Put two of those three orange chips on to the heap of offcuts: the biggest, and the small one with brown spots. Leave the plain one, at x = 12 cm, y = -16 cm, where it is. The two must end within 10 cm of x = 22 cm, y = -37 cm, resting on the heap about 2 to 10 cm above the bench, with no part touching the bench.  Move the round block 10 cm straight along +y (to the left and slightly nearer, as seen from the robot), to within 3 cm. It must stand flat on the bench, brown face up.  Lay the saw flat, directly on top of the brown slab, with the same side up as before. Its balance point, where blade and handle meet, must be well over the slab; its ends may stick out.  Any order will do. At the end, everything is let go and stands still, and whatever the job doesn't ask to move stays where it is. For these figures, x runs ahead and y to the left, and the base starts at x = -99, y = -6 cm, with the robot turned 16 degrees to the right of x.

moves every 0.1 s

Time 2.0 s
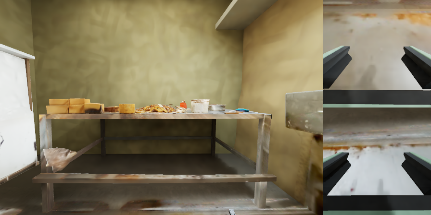C503 R606692419498564577600503500077e612653278 L389711398500568573600499501077e387654259 E500504

L508501502499501500500e501500504 B500500502
R502503498 L529504509497504499500e503499517
R502503498 L555505516494508498500e506498532
R501502498 L577504520492512498500e510496546
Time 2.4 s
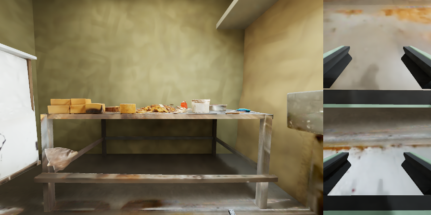C503 R606692419498564577600503500077e612653278 L406713402507573568600497493077e389653268 E500504

R501502498 L591500521490515500500e515491558
R501502499 L596495518488517504500e519484568
L587489513488517509500e522477573
L572483511488516514500e524468576
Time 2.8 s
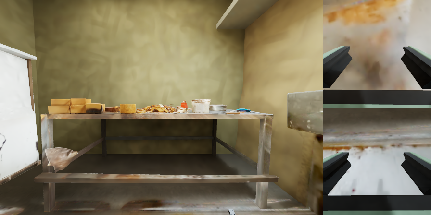C503 R606692419498564577600503500077e612653278 L445711408515585551595502469077e398646295 E500504

L550477511489514519500e527459574
L526466515492510523500e529451571
L502455520495506527500e528445565
L482444524497502529500e528440558
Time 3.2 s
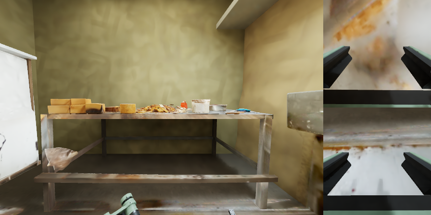C503 R606692419498564577600503500077e612653278 L454696413489591539585529456077e409626324 E500504

L469433527500498528500e526440548
L462426527502495526500e523442538
L461426523503492522500e520447530
L465432518504492518500e516455522
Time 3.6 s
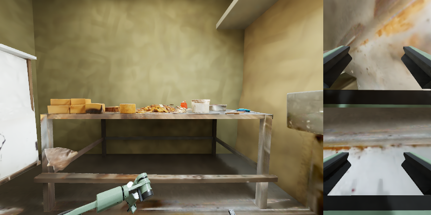C503 R606692419498564577600503500077e612653278 L439667422455580539572558463077e419604339 E500504

L473446512504493513500e511467514
L484468507502496508500e506481508
L491488503501498503500e502492503
L496498501
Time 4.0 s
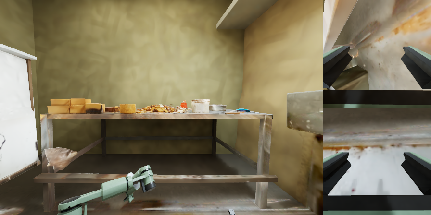C503 R606692419498564577600503500077e612653278 L434655425445574539568566469077e422596342 E500504

L496500501
L497500501
L497500500
L496500501
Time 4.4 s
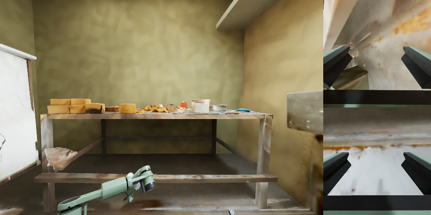C503 R606692419498564577600503500077e612653278 L434655425445574539568566469077e422596342 E500504

L498500501
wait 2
L498496501499500501500e502497501
L493482505499500505500e506488504
L486462510499500510500e511475507
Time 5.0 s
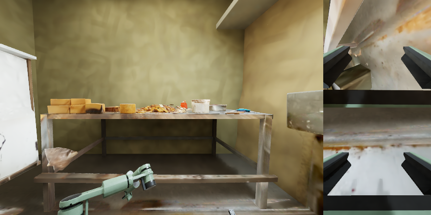C503 R606692419498564577600503500077e612653278 L430651426441572537564570468077e423592343 E500504

L479440513499499513500e516463508
L473418512500496515500e520453508
L467395509501493517500e524442506
L465376501501490517500e527433501
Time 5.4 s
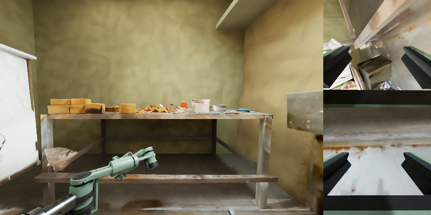C503 R606692419498564577600503500077e612653278 L418614430423556531548583470077e431572346 E500504

L464360488502487514500e529427495
L465347471504484510500e527424489
L467344451506482505500e527422481
L473349431508482499500e525421473
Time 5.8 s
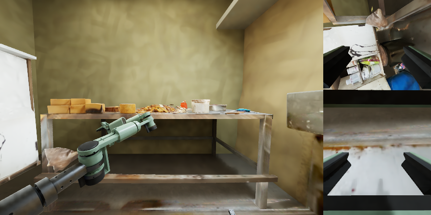C503 R606692419498564577600503500077e612653278 L404558418412544516542589483077e441545343 E500504

L479362415509483492500e526422464
L488379406513487487500e515428462
L490396399515489484500e512436459
L496416399516494482500e510442456
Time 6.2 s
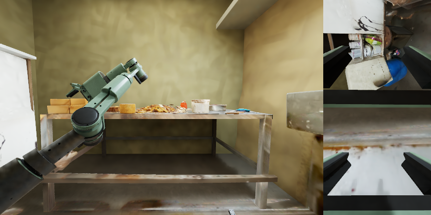C503 R606692419498564577600503500077e612653278 L397502374420559506559580509077e451513324 E500504

L500434405517498481500e509450455
L503450416518501482500e506458456
L505464428516504485500e505468461
L506475443514505489500e505476467
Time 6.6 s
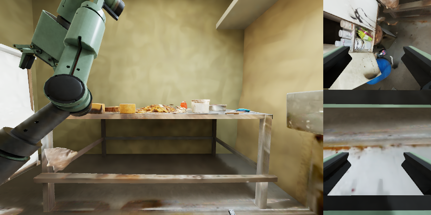C503 R606692419498564577600503500077e612653278 L399484343435573521576562522077e454497309 E500504

L505483460511504492500e503484476
L503491477507502495500e501490486
L501497491503501498500e501497495
hold
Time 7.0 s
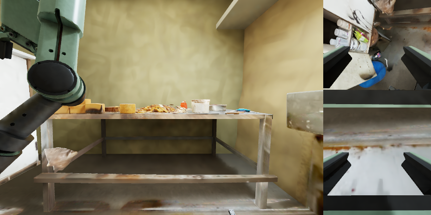C503 R606692419498564577600503500077e612653278 L400480332441575531581553526077e455493302 E500504

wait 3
B505500495
B510500491
B515500487
B518500486
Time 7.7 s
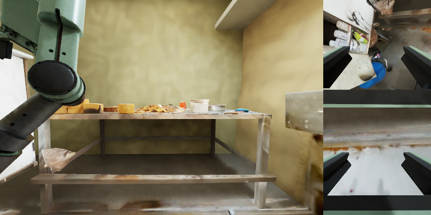C503 R604689420498564577600503500077e610650279 L398477332441575531581553526077e453490303 E500504

B519501485
B519501484
B520501484
B520501484
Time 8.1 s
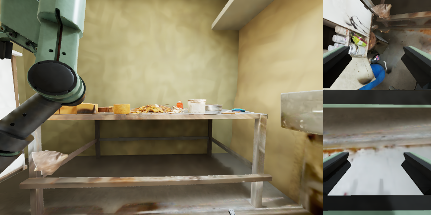C503 R603691419498564577600503500077e609652278 L397479333442575532581553525077e451492303 E500504

B520501484
B520501484
B520501484
B520501484
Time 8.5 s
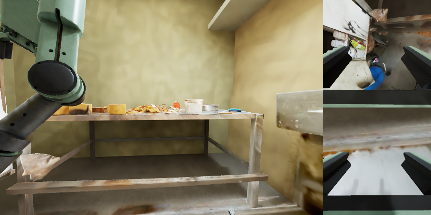C503 R604690419498564577600503500077e609650278 L397478332441575532581553525077e452490302 E500504

B520501483
B520501483
B520500484
B520500484
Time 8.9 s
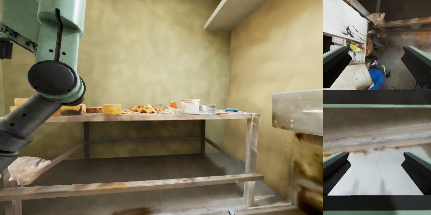C503 R604691422498564577600503500077e611652281 L398479335441575531581553526077e453492305 E500504

B520500484
B520500484
B520499483
B520499483
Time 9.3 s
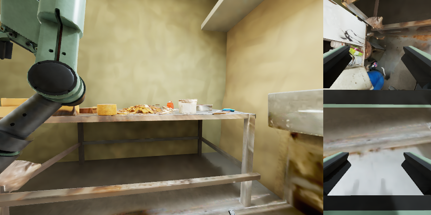C503 R606688420498564577600503499077e611648279 L399475334442575532581553525077e453488304 E500504

B520499484
B520498484
B520498484
B520498483
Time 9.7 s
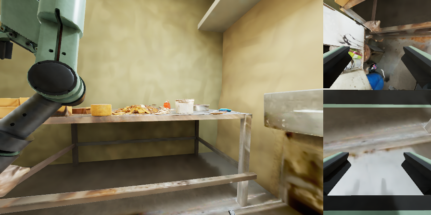C502 R602690420498564577600503499077e607650278 L395477333442575532581553525077e449490303 E500504

B520498483
B520498484
B520498484
B520498484
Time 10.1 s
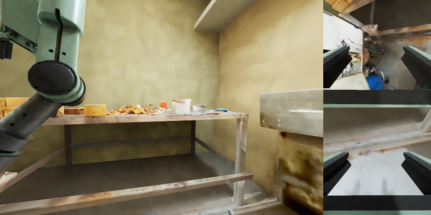C503 R606691419499564577600503499077e611652278 L399479334442575532581553525077e453492303 E500504

B520498484
B520498483
B521498483
B521498484
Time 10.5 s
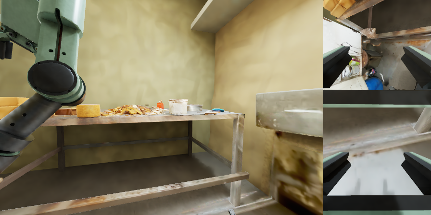C503 R602694421498564577600503500077e608655280 L396482333441575531581553526077e451495304 E500504

B521498484
B521498484
B520498484
B520498483
